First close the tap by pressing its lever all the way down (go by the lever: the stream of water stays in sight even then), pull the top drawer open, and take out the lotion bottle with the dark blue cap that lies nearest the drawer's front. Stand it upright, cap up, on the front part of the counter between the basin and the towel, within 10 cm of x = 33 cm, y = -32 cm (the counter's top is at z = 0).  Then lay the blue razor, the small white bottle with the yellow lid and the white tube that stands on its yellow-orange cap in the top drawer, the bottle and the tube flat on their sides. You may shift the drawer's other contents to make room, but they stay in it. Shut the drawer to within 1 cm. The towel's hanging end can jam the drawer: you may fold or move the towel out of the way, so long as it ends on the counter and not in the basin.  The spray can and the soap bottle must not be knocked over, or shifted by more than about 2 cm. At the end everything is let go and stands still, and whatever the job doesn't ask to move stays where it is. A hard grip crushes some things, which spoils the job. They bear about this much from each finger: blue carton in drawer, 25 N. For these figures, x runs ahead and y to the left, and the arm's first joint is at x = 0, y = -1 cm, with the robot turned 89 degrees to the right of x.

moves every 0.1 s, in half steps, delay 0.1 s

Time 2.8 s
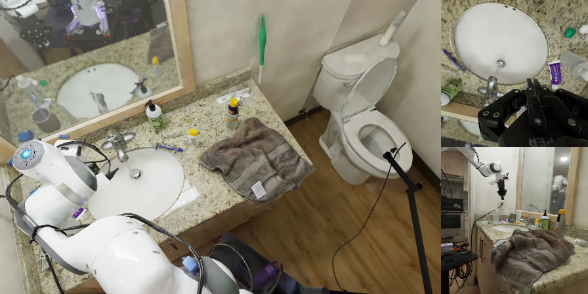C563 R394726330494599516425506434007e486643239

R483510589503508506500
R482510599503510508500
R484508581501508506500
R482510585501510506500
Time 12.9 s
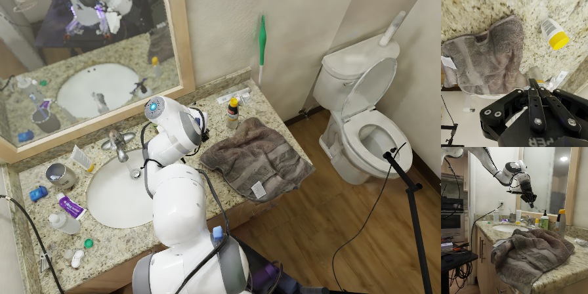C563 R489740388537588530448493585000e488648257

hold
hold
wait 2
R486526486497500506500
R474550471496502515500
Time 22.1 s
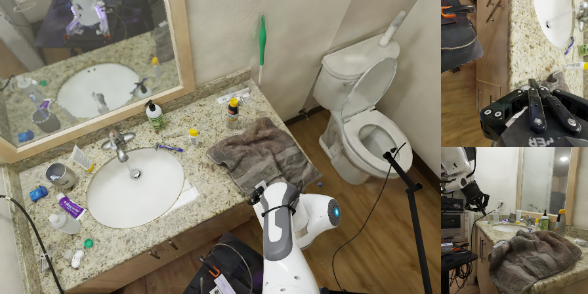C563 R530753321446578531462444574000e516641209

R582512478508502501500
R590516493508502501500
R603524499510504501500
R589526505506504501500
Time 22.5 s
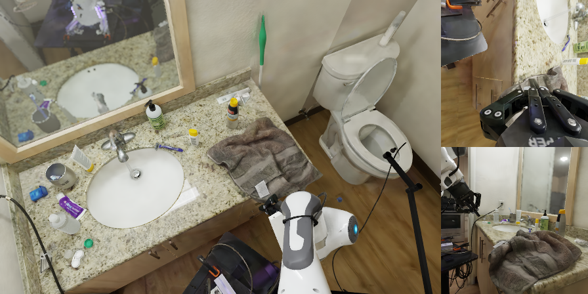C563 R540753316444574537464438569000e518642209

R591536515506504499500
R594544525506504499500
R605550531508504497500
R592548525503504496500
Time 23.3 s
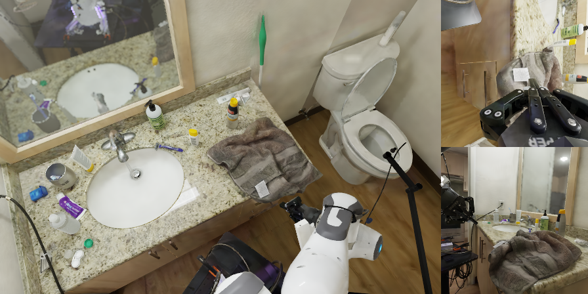C563 R560759322443563553471424559000e521642234

R587576517503506492500
R583584522505508491500
R584592524509512493500
R569584518503508494500
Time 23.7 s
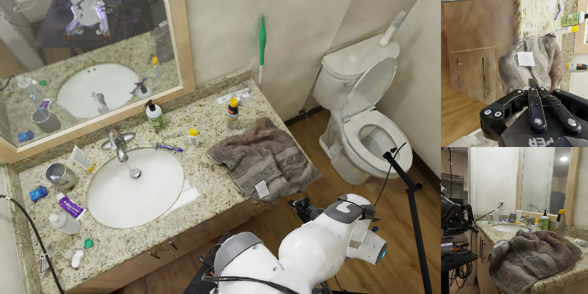C563 R569766326447559561472420554000e522647252

R558592515505510495500
R553598520507512495500
R549602522511514495500
R542592515507512495500
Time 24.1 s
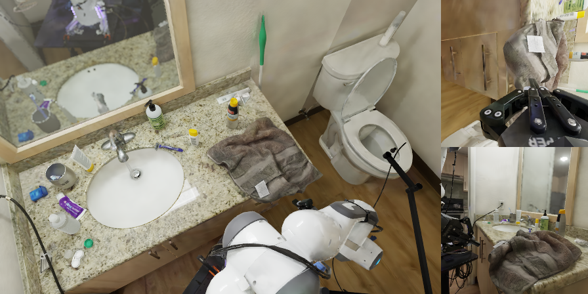C563 R575776330452554569475416549000e526654264

R537588509503510496500
R533578508502508498500
R529570508500506498500
R525564507
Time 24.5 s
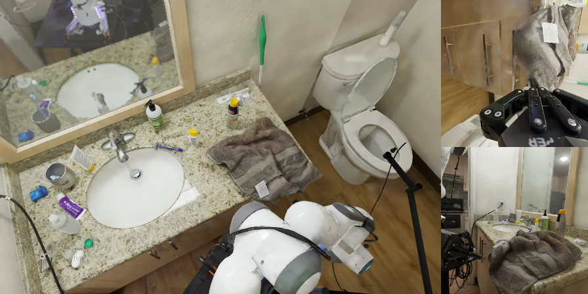C563 R579787332457550575477414544000e531661272

R523558503498504498500
R520552501
R520546499
R520544499496502499500
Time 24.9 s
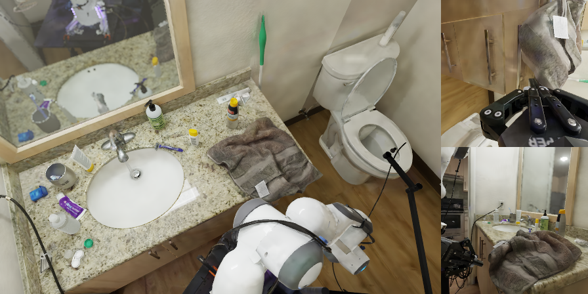C563 R579792334459549577477413543000e533665275

R520542499498502498500
R518544498
R518540496
R515536494
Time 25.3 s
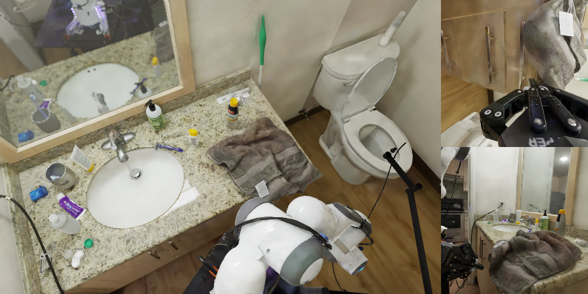C563 R580794335459548578477412542000e534666276

R515530494
R513526494494502499500
R513524492494502499500
R513526492494502499500
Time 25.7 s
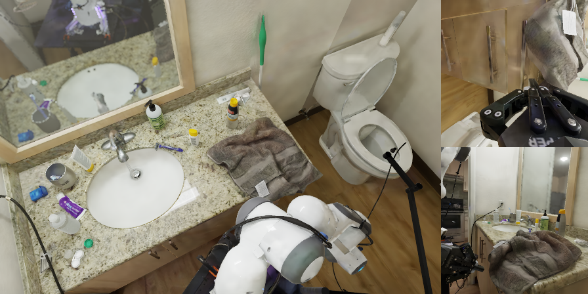C563 R580795335460548578477412542000e534668277

R511524493
R509520495
R506512497
R504506500
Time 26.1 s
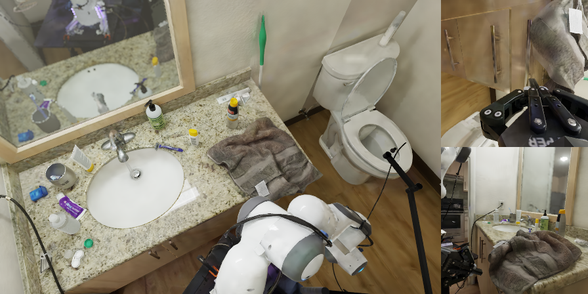C563 R582798334460550577477413544000e535669278

hold
hold
R500496500
R498496500
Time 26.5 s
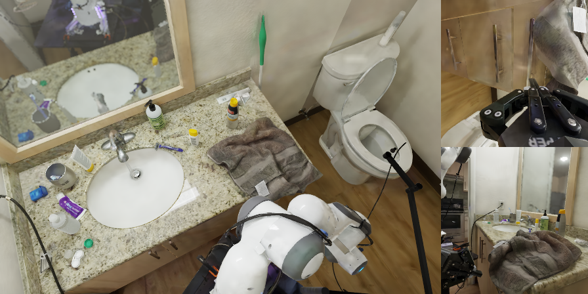C563 R582798334460550577476414545000e535670279

R498496500
R498496500
R498496500
R498496500
R498496500
R498496500
R498496500
R498496500
R498496500
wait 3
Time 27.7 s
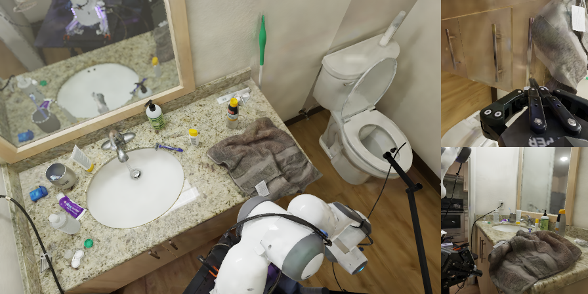C563 R582798334461550577477414545000e535669278

R498500496
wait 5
R492504515
R482506531
R475510545
R472512554
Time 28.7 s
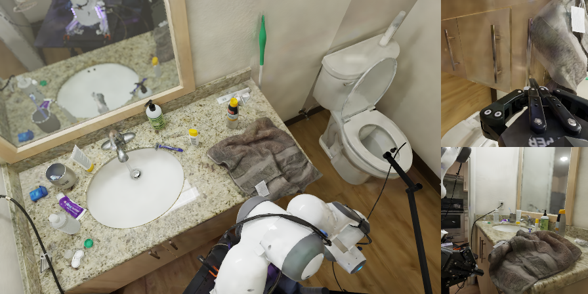C563 R581798336460550577477413544000e534669278

R473512558
R477512557
R479498555
R480488553
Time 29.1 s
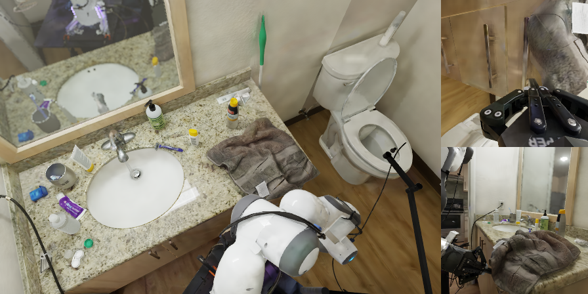C563 R576799343461550577477414545000e532669280

R487458542
R492434531
R491412525
R489392524
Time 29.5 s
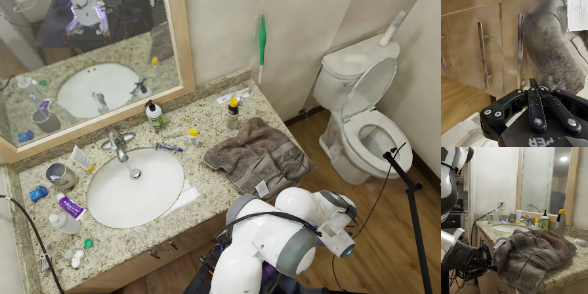C563 R576796346462553576476415547000e529666278

R485382526506496503500
R479378527507496505500
R482396536502496504500
R491418537
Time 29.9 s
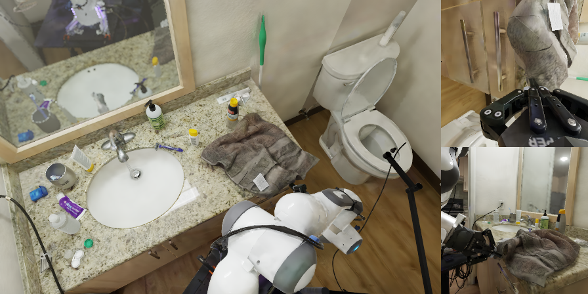C563 R576781350462550578477414544000e526659272

R501450540
R509474541
R515494538
R514506529
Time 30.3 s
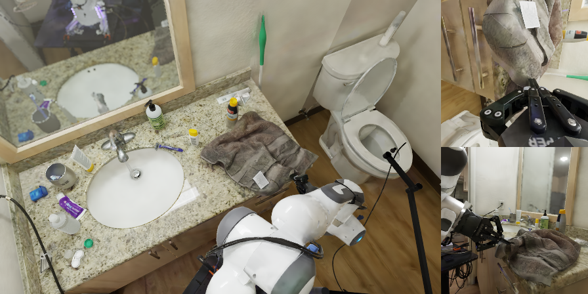C563 R575771356462548579478412543000e524655267

R513512527496496499500
R513516527496496499500
R514518529494496499500
R514518531494496501500
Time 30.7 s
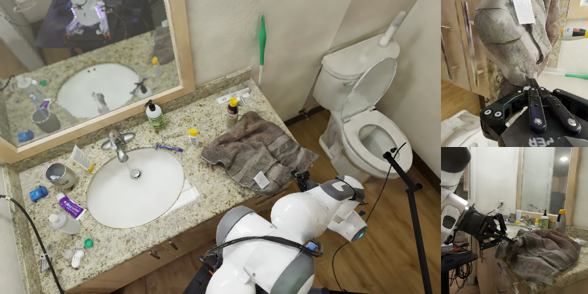C563 R576770359462548579478413543000e524656268

R514518532
R514518532
R512518531
R509518525
